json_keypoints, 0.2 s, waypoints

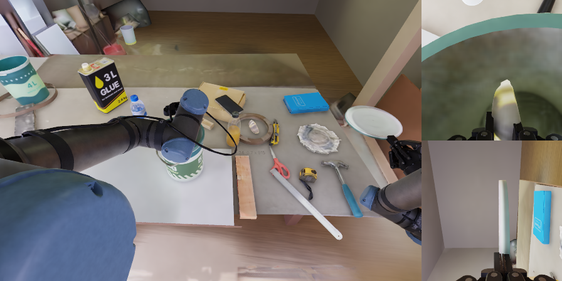R 469 -608 222, 100 9 -1, 0 -1 -100, 3. L 519 154 133, 28 33 -90, 43 -88 -19, 20. Camera -1 3 746, 67 1 -75, 0 -100 -1
{"right": {"points": [349.1, -618.5, 223.0, 468.7, -607.8, 234.1, 468.6, -607.9, 210.6]}, "left": {"points": [485.4, 113.6, 240.9, 527.7, 135.9, 129.0, 510.2, 171.2, 136.7]}}

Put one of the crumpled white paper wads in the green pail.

{"right": {"points": [348.8, -620.3, 222.0, 468.2, -608.7, 231.8, 468.2, -608.8, 211.8]}, "left": {"points": [486.0, 113.9, 208.4, 523.2, 144.8, 98.1, 514.5, 162.4, 101.9]}}
